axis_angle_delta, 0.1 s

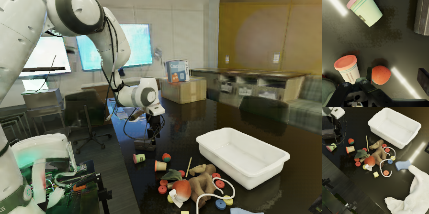R 519 307 117, 2 -3 -100, 65 76 -1, 72. Camera 261 -432 555, 36 88 -30, 92 -40 -7

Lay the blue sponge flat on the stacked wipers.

position: 0.9 -3.5 0.0; rotation: 0.66 -0.21 0.72 0.7
